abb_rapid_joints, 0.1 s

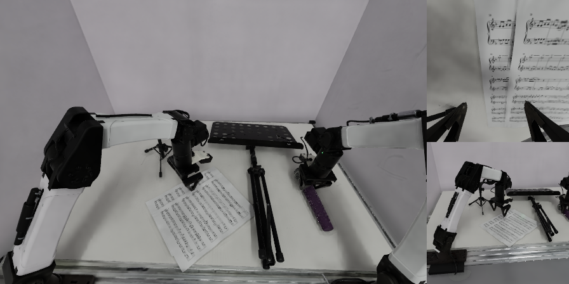R joints 10 106 65 -47 -1 9, 319 -344 28, 2 2 -100, -1 100 2, 41. L joints -42 130 107 -67 0 11, 326 106 47, -1 1 -100, -80 -60 1, 93. Camera -88 6 591, 75 0 -66, 2 -100 2
T_ROB_R: MoveAbsJ [9.5,105.8,64.9,-47.1,-0.9,9.3], vmax, fine, tool0;
T_ROB_R: g_MoveTo 41.1;
T_ROB_L: MoveAbsJ [-42.4,130.3,107.2,-66.8,0.3,10.6], vmax, fine, tool0;
T_ROB_L: g_MoveTo 92.7;

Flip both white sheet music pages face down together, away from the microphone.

T_ROB_R: MoveAbsJ [9.5,106.1,64.5,-48.2,-0.3,9.7], vmax, fine, tool0;
T_ROB_R: g_MoveTo 0.0;
T_ROB_L: MoveAbsJ [-42.5,131.0,104.2,-66.0,0.6,11.0], vmax, fine, tool0;
T_ROB_L: g_MoveTo 93.6;
